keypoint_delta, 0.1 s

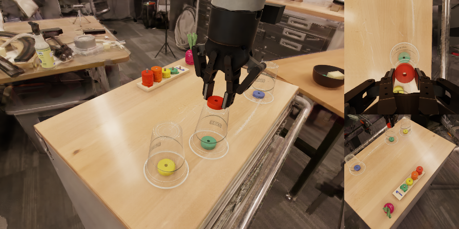R 97 210 337, -1 100 0, 73 0 -68, 33. Camera 349, 2 61 79, 100 -4 0

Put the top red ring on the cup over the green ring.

R500500500484500515516500485
